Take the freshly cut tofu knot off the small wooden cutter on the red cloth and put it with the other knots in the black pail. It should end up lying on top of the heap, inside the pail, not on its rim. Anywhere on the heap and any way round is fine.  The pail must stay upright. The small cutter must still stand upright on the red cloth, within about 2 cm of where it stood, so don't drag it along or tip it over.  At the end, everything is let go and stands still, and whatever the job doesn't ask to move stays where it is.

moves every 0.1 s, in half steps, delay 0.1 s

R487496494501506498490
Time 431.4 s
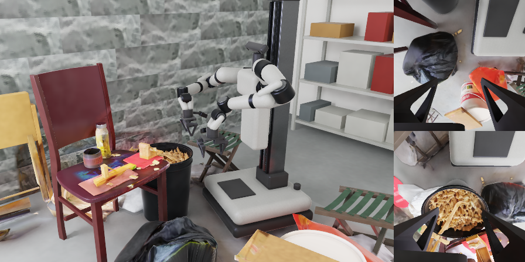C519 R490672731505600498530497405089e526615807 L517669646500600500594500533090e585582611

R478492484499512496490
R452480469498524493484e465492471
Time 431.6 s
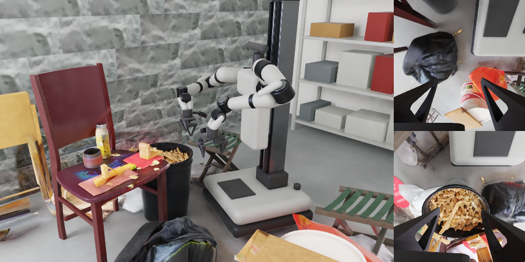C519 R488672731505600499528497404082e525615806 L517669646500600500594500533090e585582611

R433472456497532490491e454488461
R403462443497542490485
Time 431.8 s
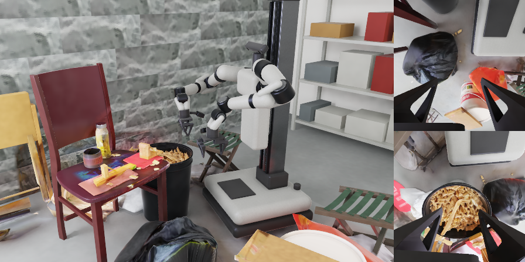C519 R484671728509600498519497402072e522615803 L517669646500600500594500533090e585582611

R390458433498546489491
R393470423496550486486
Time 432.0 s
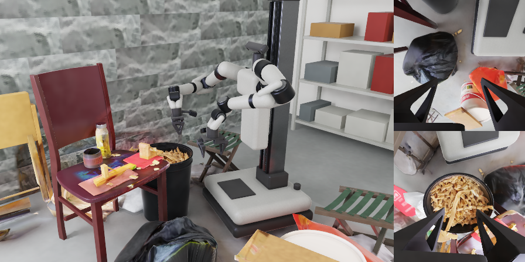C519 R473668724512599497503497400062e517615798 L517669646500600500594500533090e585582611

R391472423496550486491
R394478426498550487485e440476410
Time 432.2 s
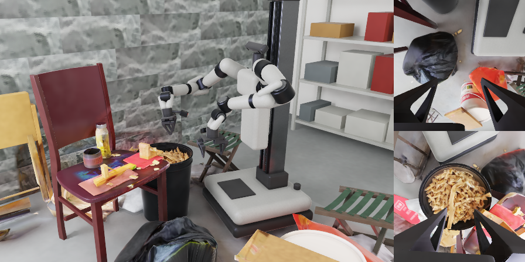C519 R463666717517598494484496401053e510615790 L517669646500600500594500533090e585582611

R403486431498548487490e450478407
R422494437497540490495
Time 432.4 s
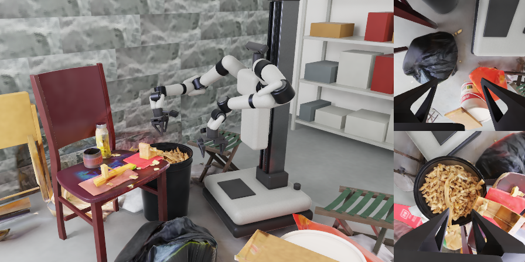C519 R452665712521597491466498406043e505613781 L517669646500600500594500533090e585582611

R436500446497536490500
R459504459496526492500
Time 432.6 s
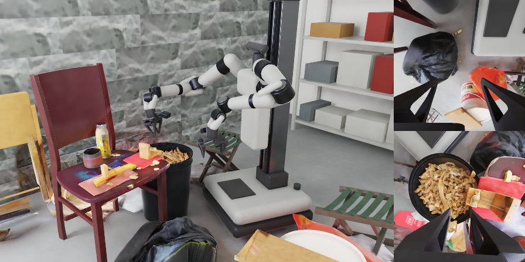C519 R446665709522597489456500410040e502612775 L517669646500600500594500533090e585582611

R472502471498518495500e483468463
R485498482496508499500e489466482
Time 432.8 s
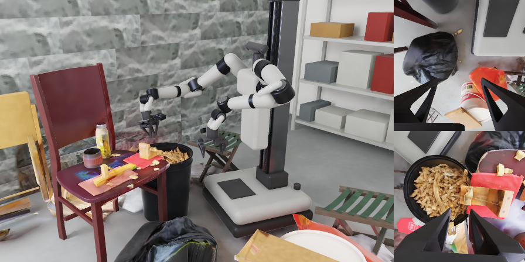C519 R441667704525596486446501416040e500612768 L517669646500600500594500533090e585582611

R491492490
R495492490
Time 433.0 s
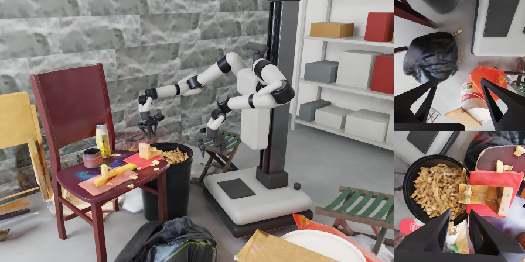C519 R440667704525596486445502417040e499609767 L517669646500600500594500533090e585582611

R497496490
R497496490
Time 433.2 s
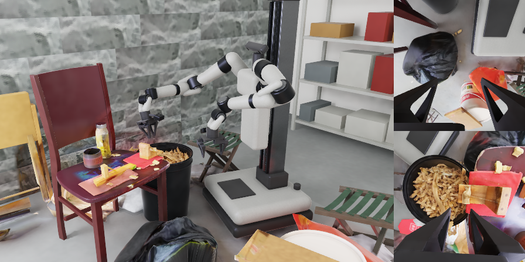C519 R440667704525596485445502417040e499608767 L517669646500600500594500533090e585582611

R497496490
R498496493
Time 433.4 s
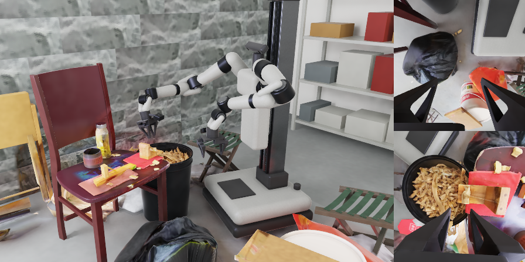C519 R440666703524596485445501417040e499608767 L517669646500600500594500533090e585582611

R499498497
hold
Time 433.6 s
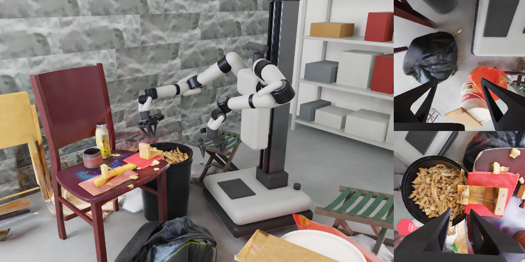C519 R440666703524596484445501417040e499608767 L517669646500600500594500533090e585582611

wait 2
R500510494
R499520489
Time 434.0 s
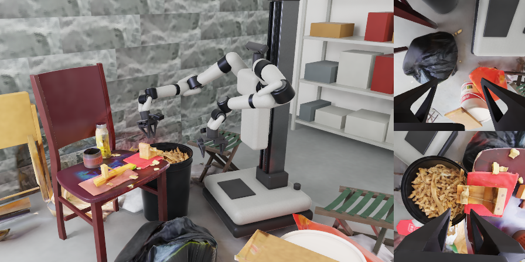C519 R440666703524596484444500417040e499608767 L517669646500600500594500533090e585582611

R501540485502502501500
R501556485e495494473
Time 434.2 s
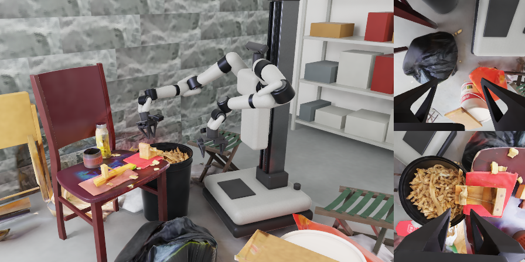C519 R439668701524596483444500417040e499609765 L517669646500600500594500533090e585582611

R505562491e495492473
R507554498503500499500
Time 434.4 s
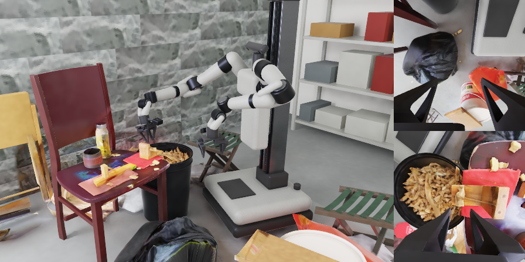C519 R439674700523596483442500419040e498609763 L517669646500600500594500533090e585582611

R500534494
R504534495
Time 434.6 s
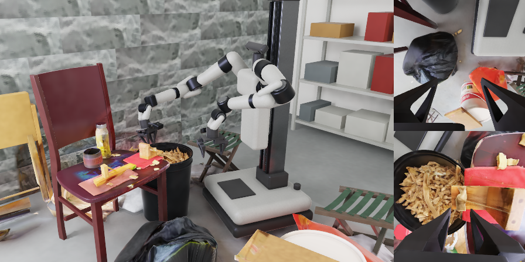C519 R439678700523596483441500419040e498609761 L517669646500600500594500533090e585582611

R506532500e499498485
R506526502e498492487
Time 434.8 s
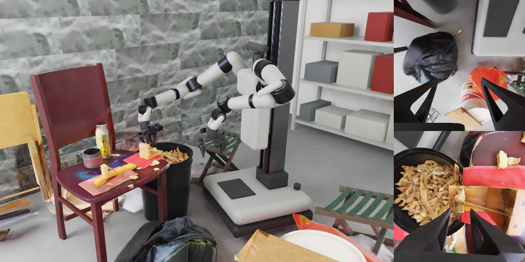C519 R438680699523596483441499419040e498609760 L517669646500600500594500533090e585582611

R506514502503498499495
R501500496500498500495
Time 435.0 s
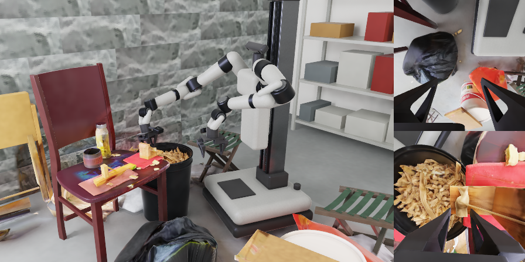C519 R439683700524596484441501419039e498609759 L517669646500600500594500533090e585582611

R503500497
R504502501
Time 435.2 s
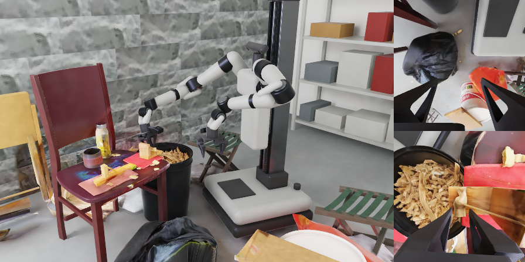C519 R439683700523596483441500419035e498609758 L517669646500600500594500533090e585582611

R504502501
R504502499
R503502499500498500475
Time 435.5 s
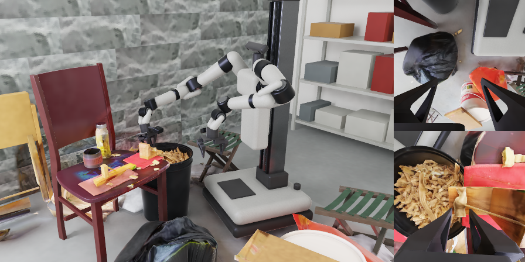C519 R439683700523596483441500419035e498609758 L517669646500600500594500533090e585582611

R504502501500498500475
R502502501500500500487
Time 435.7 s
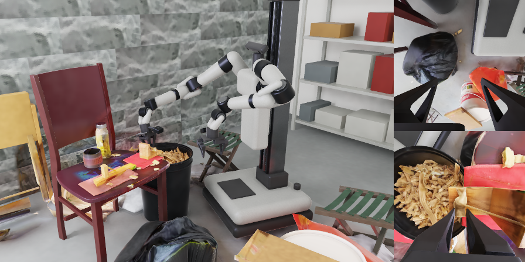C519 R439683700523596483442500419019e498609758 L517669646500600500594500533090e585582611

hold
hold
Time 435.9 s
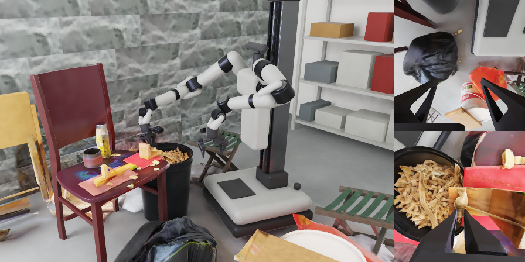C519 R439683699524596483442500419014e498609758 L517669646500600500594500533090e585582611

hold
R502502501500500500506
hold
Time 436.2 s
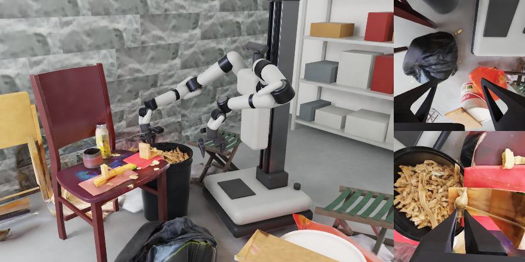C519 R439683699523596483442500419014e498609758 L517669646500600500594500533090e585582611

hold
hold
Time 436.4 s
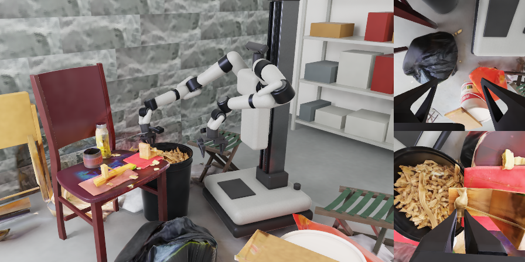C519 R440683699523596483442500418014e498609759 L517669646500600500594500533090e585582611

hold
R503488510
R507478515
R515468548
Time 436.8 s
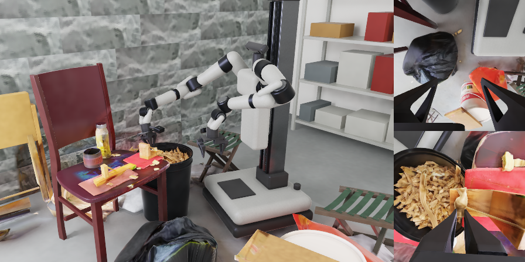C519 R441682700524596483442500418014e498608761 L517669646500600500594500533090e585582611

R520458572
R524470610506502506500e525444600
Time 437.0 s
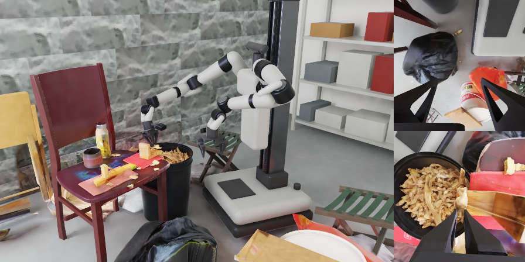C519 R444678703525595482443499418014e499606767 L517669646500600500594500533090e585582611

R527486632508504507500e535440603
R529516639510502508500
